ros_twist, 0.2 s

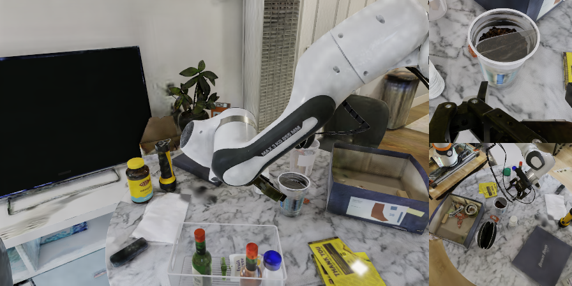R 594 51 130, -33 -67 -66, -91 41 4, 88. Camera 280 603 606, 64 -62 -45, -71 -71 -3

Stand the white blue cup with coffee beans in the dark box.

twist: {linear: {x: 0.001, y: -0.004, z: -0.006}, angular: {x: 0.01, y: 0.00, z: 0.03}}
gripper: {position: 0.088}
